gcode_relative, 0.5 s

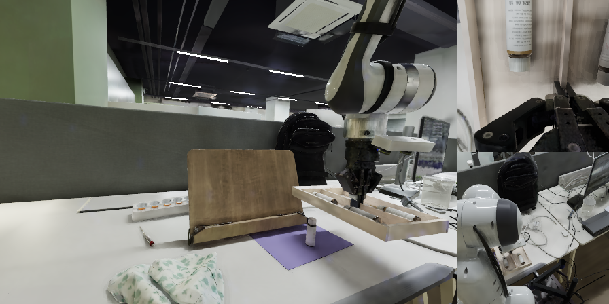R 344 -184 141, -3 1 -100, 12 99 0, 5. Camera 51 311 305, 92 -39 -10, -38 -92 5

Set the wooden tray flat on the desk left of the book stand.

G91 G1 X0.1 Y72.8 Z-0.2 A-0.4 B-0.2 C0.6 S0.2
